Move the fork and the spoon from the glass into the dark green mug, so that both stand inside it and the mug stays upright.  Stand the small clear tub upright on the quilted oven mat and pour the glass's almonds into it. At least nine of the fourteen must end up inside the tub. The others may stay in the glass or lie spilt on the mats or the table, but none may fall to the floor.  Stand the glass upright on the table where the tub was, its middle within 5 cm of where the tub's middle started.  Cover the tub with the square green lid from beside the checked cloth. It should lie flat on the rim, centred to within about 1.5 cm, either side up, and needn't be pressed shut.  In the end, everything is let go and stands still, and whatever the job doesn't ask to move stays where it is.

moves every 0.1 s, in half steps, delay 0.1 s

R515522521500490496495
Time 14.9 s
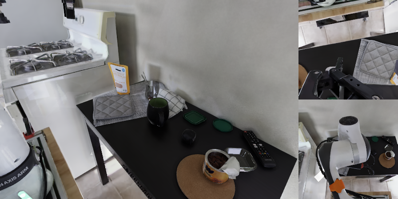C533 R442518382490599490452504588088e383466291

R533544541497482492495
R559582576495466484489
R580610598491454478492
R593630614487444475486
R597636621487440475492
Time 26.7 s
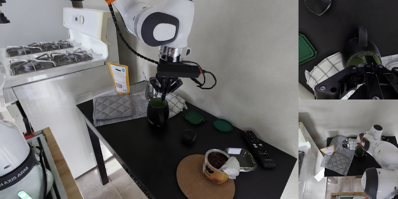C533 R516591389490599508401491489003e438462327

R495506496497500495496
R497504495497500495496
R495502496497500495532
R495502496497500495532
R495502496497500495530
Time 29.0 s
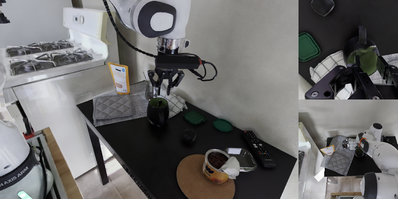C533 R516581390496600507401497489035e433461326

R442484630498500478500
R433500660497500473500
R428510675497500469500
R428516679499500468500
R437518679500502469500
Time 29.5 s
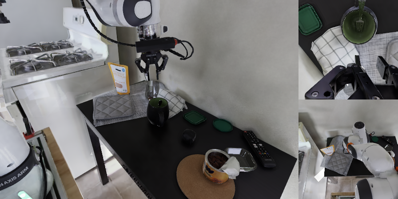C533 R503578416514599504402515488035e429461329

R446518678501502471500
R458516663501502476500
R467518648502502480500
R481518616500504486500
R490516589498504489500
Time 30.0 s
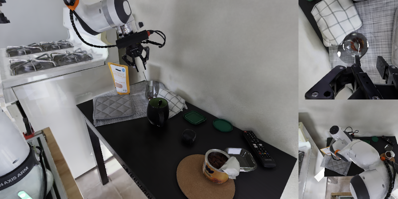C533 R491579442532595506406532487035e433464338

R503512557499504494500
R508510535
R512508519
R512508511
R510508508
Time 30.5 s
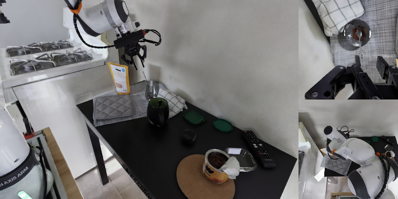C533 R490580449534594506407535489035e435466343

R508508509
R506508510
R504508510
R501506506
hold
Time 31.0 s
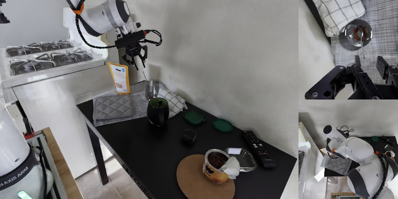C533 R491581450534594504407535489035e436467345

hold
R501496497
R500496496
R498496497
R498496497
R498496497
R498496497
R498496497
R498496497
R498498497
R498498497
R497500495
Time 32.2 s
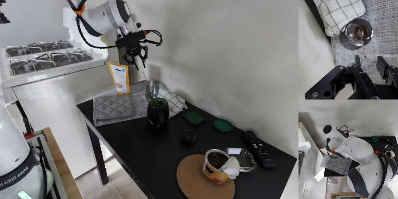C533 R491581450534594504407535489035e437468345

R497500495
R497502495
R498502497
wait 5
R508522502500502500500
R515544502500506500500
R522560505
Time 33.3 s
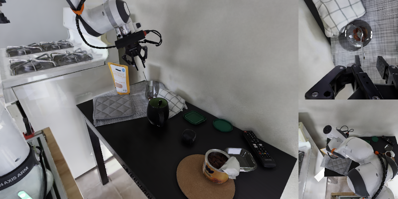C533 R491582449535594503407535490035e437468346

R527572509
R527574516
R525570522
R519550523
R514532526
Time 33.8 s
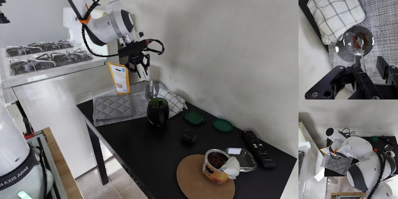C533 R495593447535594501407535491035e440471348

R511516526
R510508527
R510508524
R509510522
R507510519
